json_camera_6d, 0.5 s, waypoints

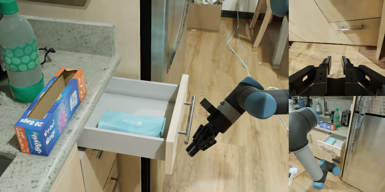R 161 180 1095, -66 74 13, -8 -24 97, 23. Camera 511, 0 -80 -60
{"arm": {"position": [0.161, 0.180, 1.095], "rotation": [-0.743, -0.633, -0.216, -0.079, -0.238, 0.968], "gripper": 0.023}}

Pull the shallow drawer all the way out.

{"arm": {"position": [0.209, 0.052, 0.978], "rotation": [-0.425, -0.704, 0.569, 0.581, 0.270, 0.768], "gripper": 0.024}}
